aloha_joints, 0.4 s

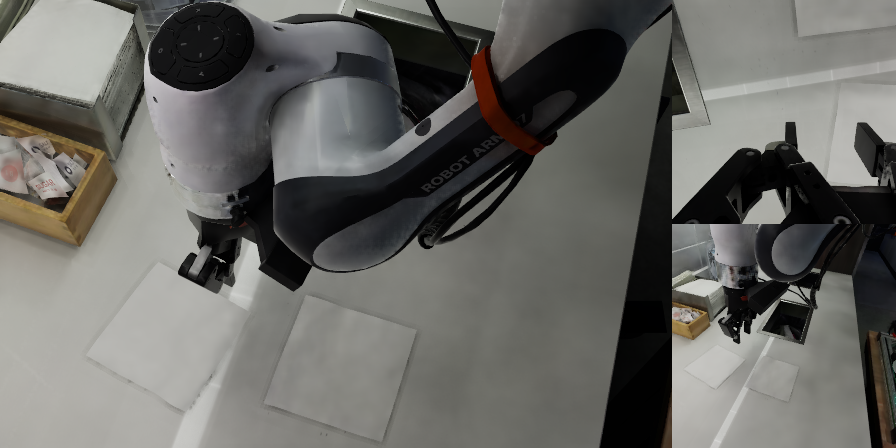R joints -2 20 21 -115 -12 136 33, 583 188 76, 3 0 -100, 13 99 0, 48. Camera 368 503 907, 15 -41 -90, -94 -33 0
[-0.041, 0.356, 0.372, -1.999, -0.212, 2.371, 0.569, 0.55]

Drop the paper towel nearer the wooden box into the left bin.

[0.021, 0.574, 0.337, -1.776, -0.259, 2.325, 0.643, 0.55]
